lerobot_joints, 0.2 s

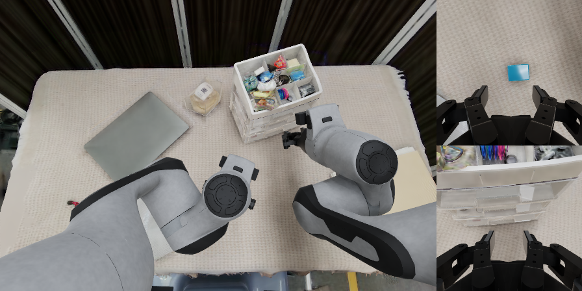R joints -39 9 36 -149 -26 188 -38, 546 -204 154, 50 11 -86, 27 -96 3, 40. L joints 5 7 -38 -151 24 164 -79, 377 -21 98, 16 -6 -99, -35 -94 0, 61. Camera 260 8 831, 34 1 -94, 3 -100 0
{"right_j1.pos": -38.6, "right_j2.pos": 9.3, "right_j3.pos": 36.2, "right_j4.pos": -149.5, "right_j5.pos": -26.2, "right_j6.pos": 187.6, "right_j7.pos": -38.5, "right_grip.pos": 47, "left_j1.pos": 5.3, "left_j2.pos": 6.5, "left_j3.pos": -37.9, "left_j4.pos": -151.1, "left_j5.pos": 23.9, "left_j6.pos": 164.4, "left_j7.pos": -79.3, "left_grip.pos": 72}

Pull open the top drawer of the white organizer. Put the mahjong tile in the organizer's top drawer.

{"right_j1.pos": -47.5, "right_j2.pos": 14.5, "right_j3.pos": 43.8, "right_j4.pos": -148.7, "right_j5.pos": -32.6, "right_j6.pos": 191.5, "right_j7.pos": -40.0, "right_grip.pos": 47, "left_j1.pos": -0.7, "left_j2.pos": 11.7, "left_j3.pos": -32.4, "left_j4.pos": -147.7, "left_j5.pos": 35.6, "left_j6.pos": 164.8, "left_j7.pos": -94.0, "left_grip.pos": 72}
